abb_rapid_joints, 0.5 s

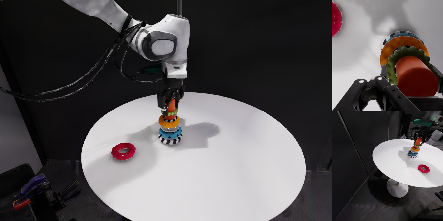R joints 17 38 -20 -95 23 128 71, 676 14 142, -2 9 -100, 99 11 -1, 65. Camera 175 -494 537, 60 64 -48, 72 -69 -2
MoveAbsJ [17.0,37.7,-20.2,-95.0,22.6,127.6,71.0], vmax, fine, tool0;
g_MoveTo 64.9;

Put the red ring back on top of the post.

MoveAbsJ [15.9,37.7,-19.0,-96.0,24.8,130.2,68.5], vmax, fine, tool0;
g_MoveTo 79.6;
